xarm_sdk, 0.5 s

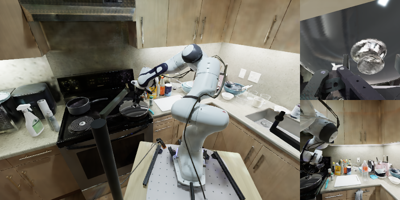R 447 431 169, -16 34 -93, -91 -42 0, 69. Camera -523 156 811, 85 12 -52, 13 -99 0
arm.set_servo_cartesian([447.2, 431.1, 169.2, -179.9, 22.1, -65.3])
arm.set_gripper_position(663)

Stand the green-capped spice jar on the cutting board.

arm.set_servo_cartesian([489.8, 382.4, 209.9, -177.4, 25.6, -76.8])
arm.set_gripper_position(656)
